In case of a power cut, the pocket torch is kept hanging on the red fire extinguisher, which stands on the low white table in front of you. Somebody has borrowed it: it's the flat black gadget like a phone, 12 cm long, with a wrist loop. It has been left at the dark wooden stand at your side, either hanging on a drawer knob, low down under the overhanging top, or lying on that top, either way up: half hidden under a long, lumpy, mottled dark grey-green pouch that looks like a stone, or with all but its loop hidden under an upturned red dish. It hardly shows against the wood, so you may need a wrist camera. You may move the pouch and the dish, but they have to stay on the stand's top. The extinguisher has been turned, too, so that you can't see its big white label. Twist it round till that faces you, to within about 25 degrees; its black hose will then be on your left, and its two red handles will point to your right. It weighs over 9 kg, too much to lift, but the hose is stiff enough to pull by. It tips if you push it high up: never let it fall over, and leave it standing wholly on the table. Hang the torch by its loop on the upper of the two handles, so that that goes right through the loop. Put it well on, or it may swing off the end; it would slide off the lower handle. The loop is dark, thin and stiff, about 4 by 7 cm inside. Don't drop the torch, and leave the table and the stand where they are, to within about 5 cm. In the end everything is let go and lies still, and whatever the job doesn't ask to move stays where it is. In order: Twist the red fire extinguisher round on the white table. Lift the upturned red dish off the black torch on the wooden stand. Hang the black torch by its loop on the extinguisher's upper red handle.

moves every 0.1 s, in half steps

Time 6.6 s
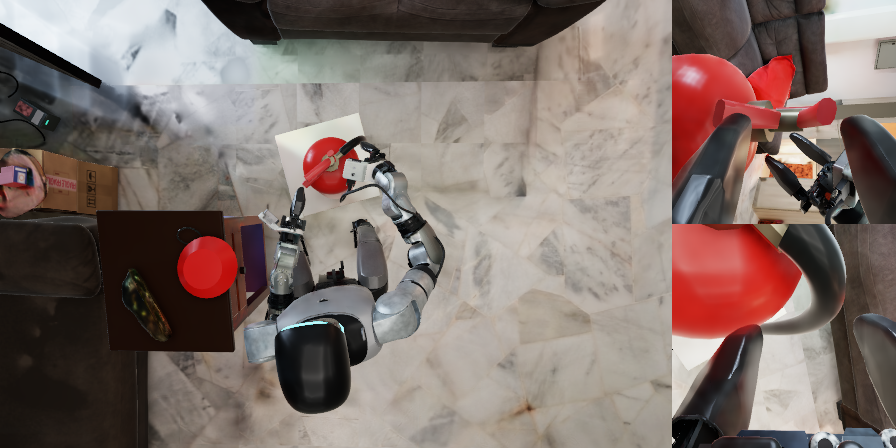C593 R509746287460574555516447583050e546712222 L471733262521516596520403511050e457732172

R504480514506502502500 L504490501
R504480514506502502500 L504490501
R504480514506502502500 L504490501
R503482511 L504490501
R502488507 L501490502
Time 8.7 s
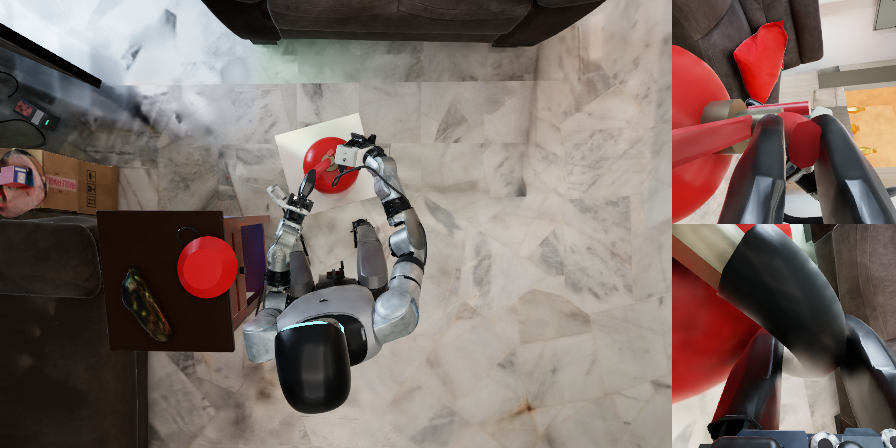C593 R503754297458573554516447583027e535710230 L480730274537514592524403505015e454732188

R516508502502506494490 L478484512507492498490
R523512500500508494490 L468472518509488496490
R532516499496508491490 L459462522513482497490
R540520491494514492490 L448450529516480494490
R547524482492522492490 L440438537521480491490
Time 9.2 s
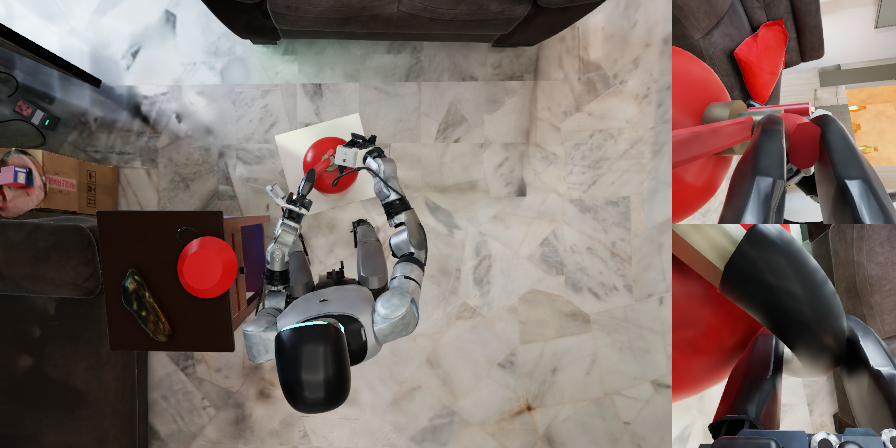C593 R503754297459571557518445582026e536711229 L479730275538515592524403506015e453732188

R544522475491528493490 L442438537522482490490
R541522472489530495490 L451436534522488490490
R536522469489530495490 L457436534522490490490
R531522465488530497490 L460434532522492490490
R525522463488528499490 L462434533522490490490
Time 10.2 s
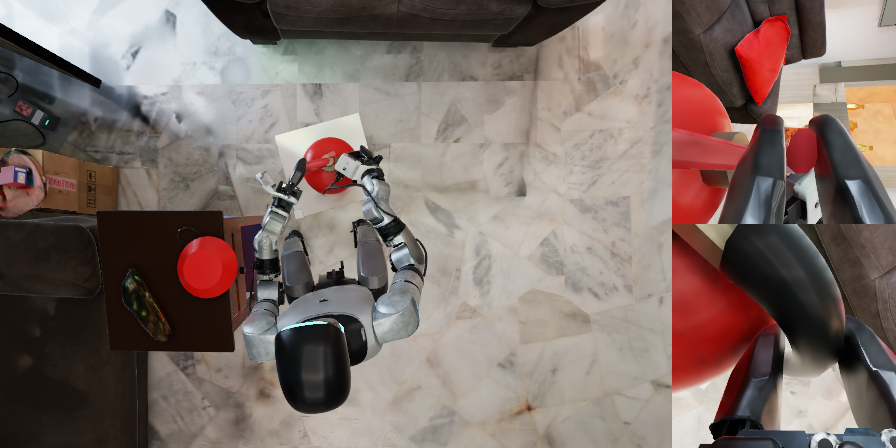C593 R509754288479571568548447570026e537719219 L474730281542517589520402509015e449730195

R479520450488508513490 L482416534522496488490
R471518448487506515490 L484412533524494488490
R465518447487504517490 L488410534524494488490e511488534
R458518444486502519490 L492408535526494489490e515486535
R451516445488500520490 L497406534527496491490
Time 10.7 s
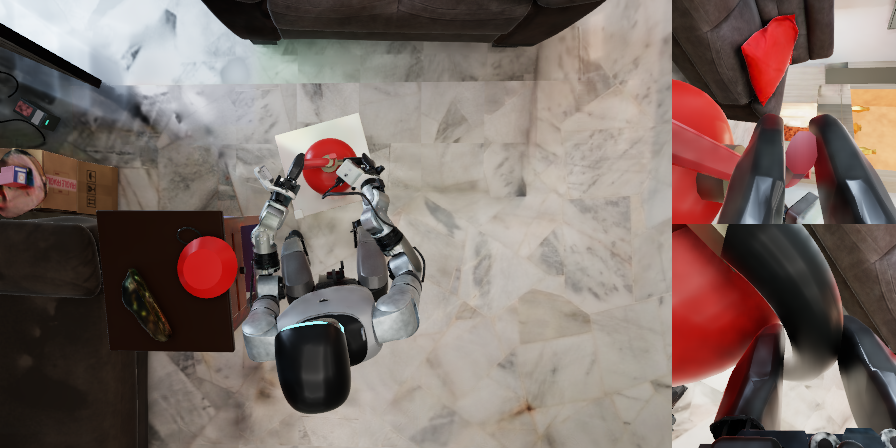C593 R510754284483569570558450564025e536722214 L473730284542521588520403514015e450729199

R445516443488498521490 L501406534529498494490
R437514443487492525490 L507404533529500494490
R431512441486488527490 L512402532527500493490
R425512441486484529490 L517402530527502493490
R421510442486482529490 L519400528525502493490
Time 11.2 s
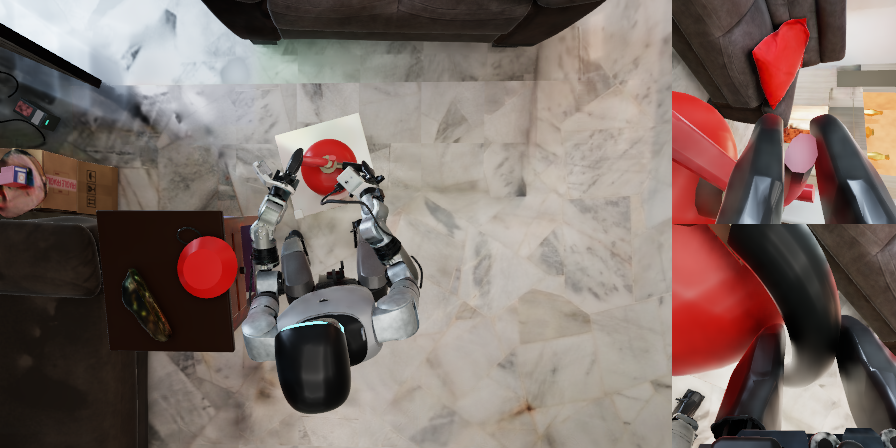C593 R509754279483567572567454558025e534725208 L472730287539527588524405518016e450728202

R433510456487482523490 L519418522523502494490
R445508468491484516490 L517436515519502493490e517492519
R465506484495490509490 L513470506509504496490e514498508
R485502494499496504490 L507506498500502500490
R483502493499494504490 L507502498
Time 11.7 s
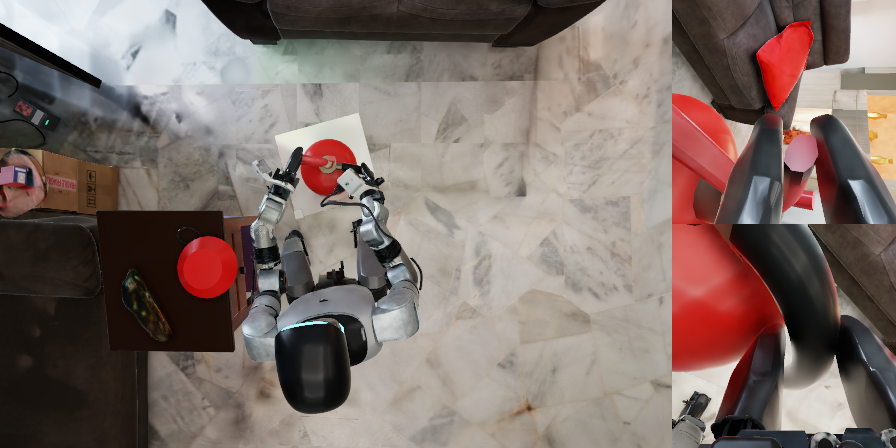C593 R509753278482567572569456558025e534725207 L472730287538528588524405520016e451727203

R481502493499494504490 L506498500
R479502492499494504490 L506498500
R477504492499494504490 L506498500
R479504492499494504490 L506498500
R479504492499494504490 L506498500
R479504492499494504490 L504498501
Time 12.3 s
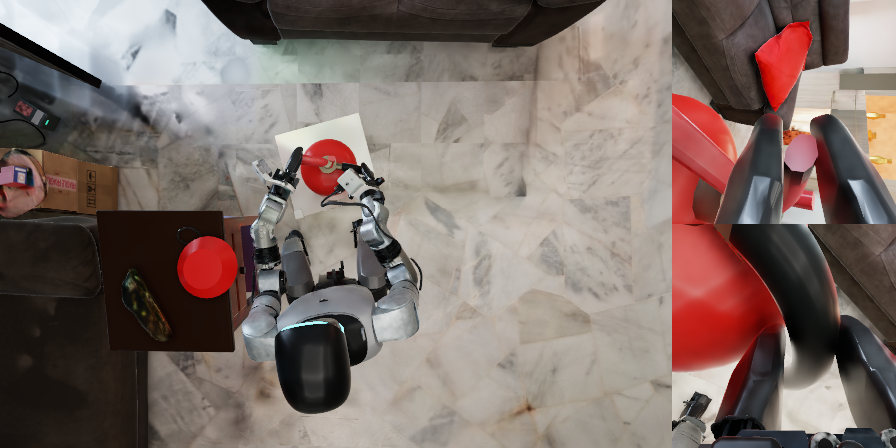C593 R509753278482566572569456558025e534725207 L472730287538528588524405520016e451727203

R481502493499494504490 L504498501
R483502493497494503490 L504498501
R483502493497494503490 L504498501
R483502493497494503490 L504498501
R483502493498494501490 L504498501
R485502494497494503490 L504498501
R483502493497494503490 L504498501
R483502493497494503490 L504498501
R485502494497494503490 L504498501
R483502493497494503490 L504498501
R483502493497494503490 L504498501
R493502496499498502514 L502498501500502500514
R500500500500500500512 L500500500500500500515
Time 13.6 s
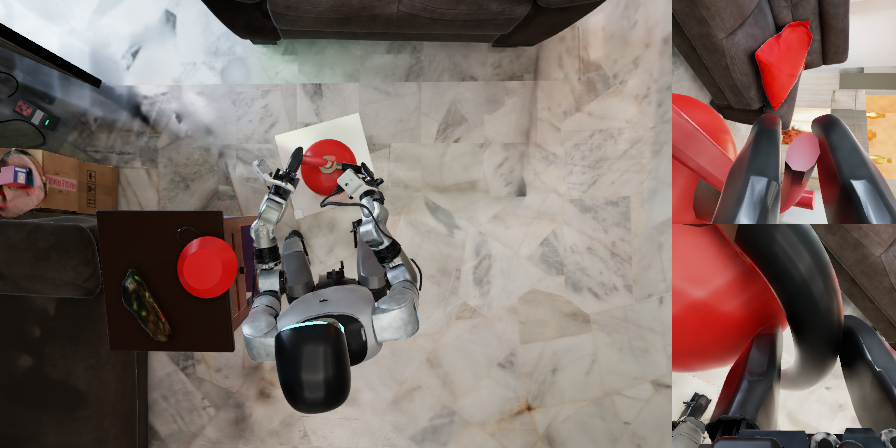C593 R508753278481566573569456558031e534725207 L472731287539528588524405519023e451727202

R508512500495494509510 L501500498501500498512
R517526499488488520500 L497498497
R516538496484482529500 L497498495504500499500
R517544492479484531500 L498494493
R515546492480482528500 L498496491504500499500
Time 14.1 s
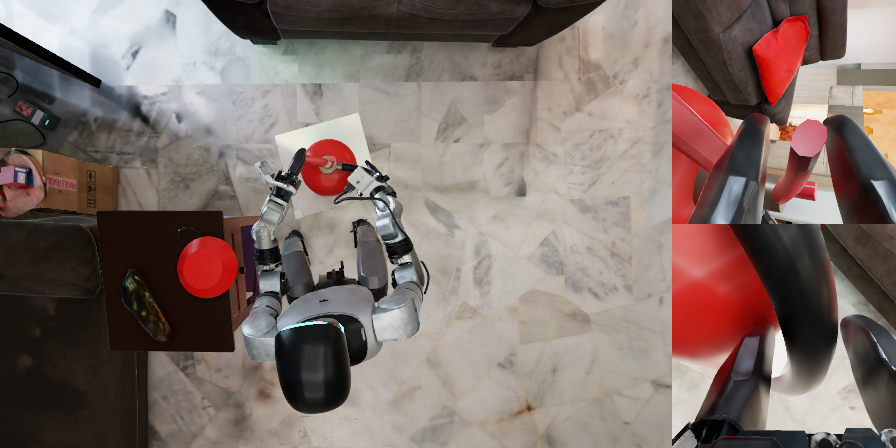C593 R510757278466566567567468567037e538724206 L473731286541527587523404519030e452728202

R513550489480478526500 L498496491504500499500
R510546493485472523500 L500496492
R514538502492472521500 L500496494504502499500
R516526501495484511500 L499496496
R518514501496498505500 L497496497
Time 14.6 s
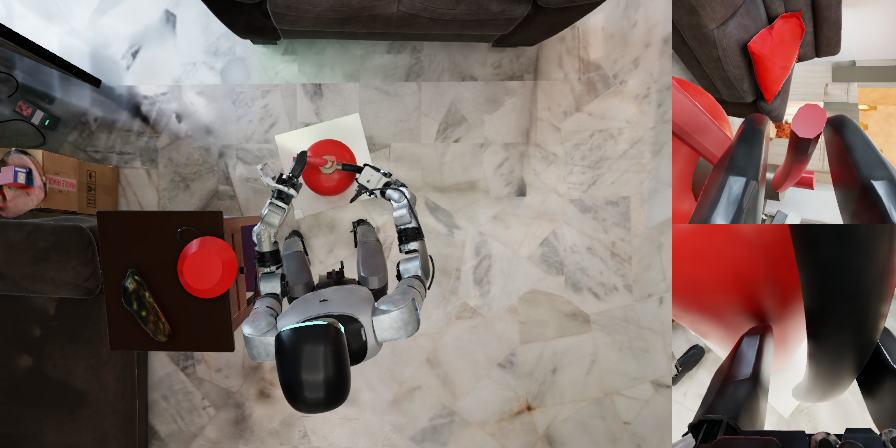C593 R510767276442564549554486583038e541721211 L474731285542524587521404516030e452729200

R518506501 L494498498
R520506502496506499500 L494498498
R520506502497506497500 L494498500
R520506502497506497500 L496498501
R515502504499506498500 L496498501
